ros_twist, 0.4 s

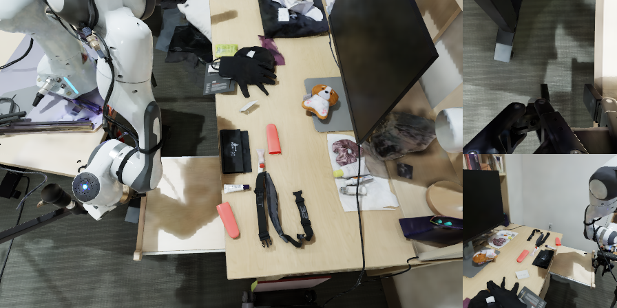R 241 -335 -76, -4 28 -96, 98 21 2, 40. Camera 638 -613 919, -8 44 -89, 98 18 0

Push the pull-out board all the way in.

twist: {linear: {x: 0.057, y: 0.013, z: -0.003}, angular: {x: 0.01, y: -0.08, z: -0.03}}
gripper: {position: 0.042}
